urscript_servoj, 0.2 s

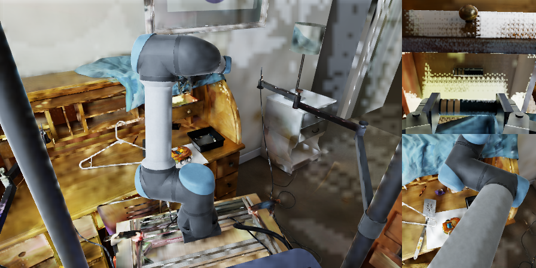R joints -207 -76 94 -126 -73 137, 663 -109 313, 38 13 -91, -31 95 0, 46. Camera -622 163 816, 83 -23 -51, -27 -96 0
servoj([-3.6168, -1.3266, 1.6472, -2.1907, -1.2754, 2.3924])
rq_move(116)

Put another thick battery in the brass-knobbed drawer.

servoj([-3.6152, -1.3184, 1.6532, -2.2050, -1.2754, 2.3944])
rq_move(236)
